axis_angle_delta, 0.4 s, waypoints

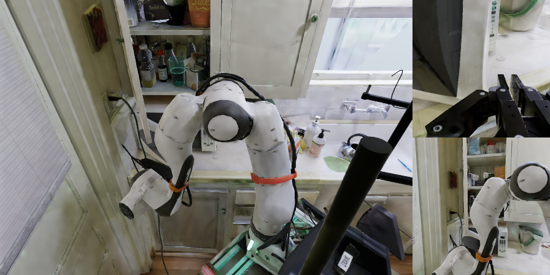R 422 92 151, 37 -88 -29, -92 -38 1, 12. Camera -235 494 940, 60 -51 -62, -65 -76 0

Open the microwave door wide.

position: -2.7 -7.9 -1.0; rotation: 0.06 0.00 1.00 16.4; gripper: 7.1
